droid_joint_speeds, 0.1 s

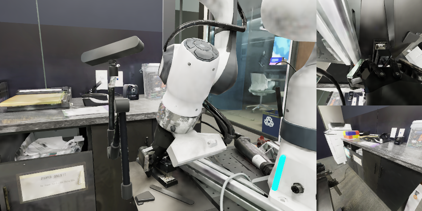R joints -3 20 42 -161 -133 149 152, 231 233 -35, 41 11 -91, -26 97 0, 56. Camera -247 384 246, 93 -30 -20, -30 -95 0

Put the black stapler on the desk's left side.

[-0.06, -0.53, 0.14, -0.10, 0.25, 0.44, -0.06, 0.36]
